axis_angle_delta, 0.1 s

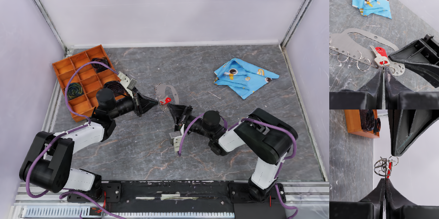R 296 16 145, 41 91 -2, 16 -5 98, 2. L 307 74 171, 49 -86 -10, -77 -49 41, 1. Camera -164 2 955, 49 4 -87, 1 -100 -4

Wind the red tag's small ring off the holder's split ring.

right position: -0.2 0.1 -0.4; rotation: -0.68 -0.20 0.71 0.4; gripper: 0.0
left position: -0.3 0.0 -0.7; rotation: 0.89 0.45 -0.08 0.6; gripper: 0.0
